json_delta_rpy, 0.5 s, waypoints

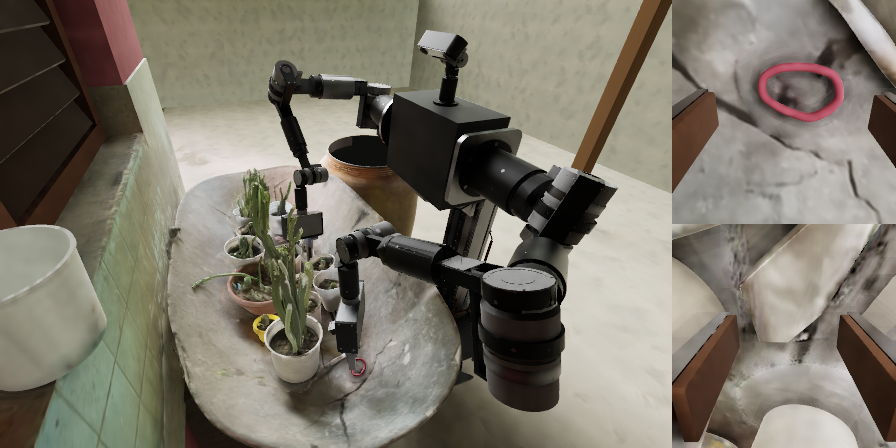R 421 -93 8, 8 33 -94, -97 -19 -15, 41. L 426 380 89, -3 14 -99, -50 -86 -10, 62. Camera 630 815 791, -28 -78 -56, -94 34 0

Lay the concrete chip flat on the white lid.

{"right": {"position": {"x": 0.7, "y": 0.5, "z": -8.0}}, "left": {"position": {"x": 0.0, "y": 0.1, "z": 0.0}, "rotation": {"roll": 0.1, "pitch": 0.0, "yaw": 0.0}, "grip": 0.85}}
